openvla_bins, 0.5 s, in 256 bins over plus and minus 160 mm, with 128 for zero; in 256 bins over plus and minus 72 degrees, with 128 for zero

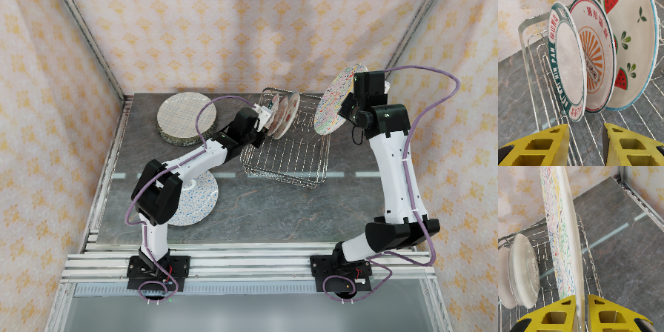R 307 -166 802, 19 -29 94, 86 51 -1, 4. L 43 -140 982, 45 -36 82, 80 57 -19, 21. Camera 971, 2 -49 -87

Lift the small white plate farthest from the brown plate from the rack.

184 204 120 133 108 169 0 150 113 168 128 128 128 59
